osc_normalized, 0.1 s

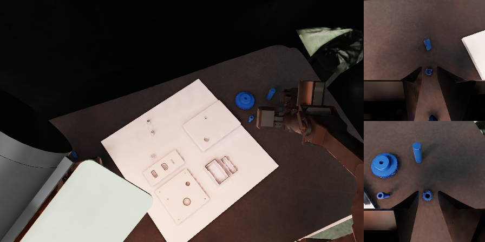R 367 -411 49, 48 -21 -85, -40 -92 0, 32. L 432 216 41, 52 -4 -85, -8 -100 0, 25. Camera 151 -6 778, 39 -14 -91, -36 -93 -1

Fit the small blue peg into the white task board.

[0.000, 0.000, 0.000, 0.000, 0.000, 0.000, 0.26, 0.000, 0.000, 0.000, 0.000, 0.000, 0.000, 0.42]
